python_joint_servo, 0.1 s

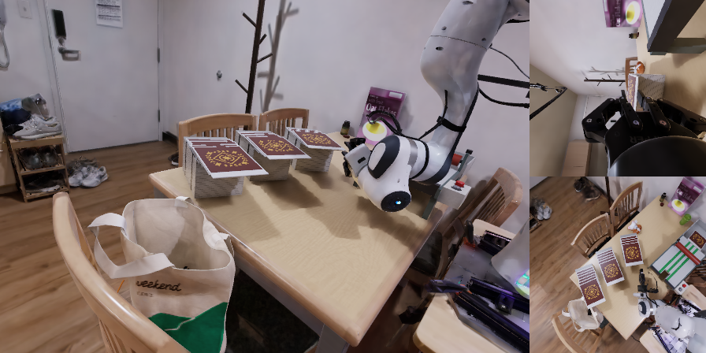R joints 12 29 6 -144 -122 90 83, 545 -64 161, 75 -66 2, 1 -3 -100, 31. Camera 152 821 439, 58 -70 -42, -71 -68 15
arm.servo_j([0.205, 0.510, 0.102, -2.515, -2.128, 1.573, 1.454])
arm.gripper.move(0.031)

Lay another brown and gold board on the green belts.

arm.servo_j([0.193, 0.552, 0.077, -2.478, -2.246, 1.616, 1.478])
arm.gripper.move(0.030)
